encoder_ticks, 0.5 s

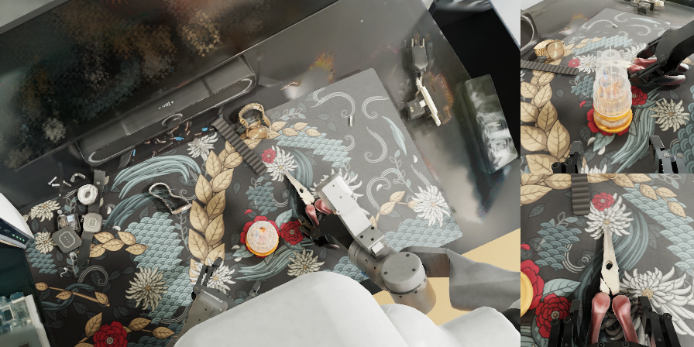R joints -17 52 -54 -117 47 9 -42, 266 -155 21, 68 18 -71, 26 -96 1, 55. L joints 16 53 58 -114 -17 -5 8, 213 17 69, 53 -74 -40, -81 -58 0, 65. Camera 106 20 1149, 22 -10 -97, -39 -92 0
1860,2640,1438,721,2580,2145,1565,55,2226,2650,2704,749,1856,1986,2143,65

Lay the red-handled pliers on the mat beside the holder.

1822,2689,1440,657,2579,2130,1536,60,2226,2650,2704,749,1856,1986,2143,66
